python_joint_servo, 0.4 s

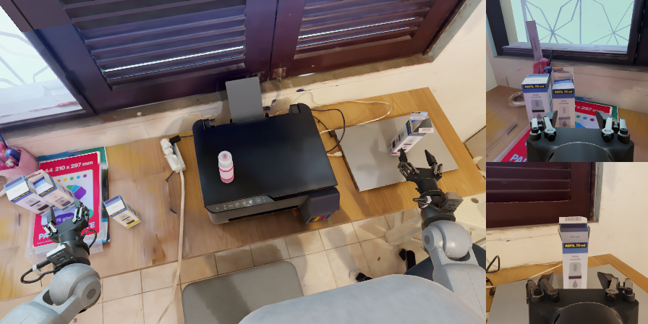R joints 74 -53 -114 106 51 -6 3, 435 -610 132, 92 -29 -26, -30 -95 0, 75. L joints 60 -4 8 -120 -81 -14 -53, 493 446 152, 88 32 -35, 34 -94 -1, 66. Camera 118 13 985, 42 -10 -90, -22 -97 0
right.servo_j([1.295, -0.918, -1.985, 1.850, 0.883, -0.105, 0.047])
right.gripper.move(0.075)
left.servo_j([1.053, -0.076, 0.133, -2.099, -1.412, -0.252, -0.925])
left.gripper.move(0.066)

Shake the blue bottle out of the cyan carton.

right.gripper.move(0.076)
left.servo_j([1.135, -0.155, 0.043, -2.037, -1.375, -0.255, -0.957])
left.gripper.move(0.067)
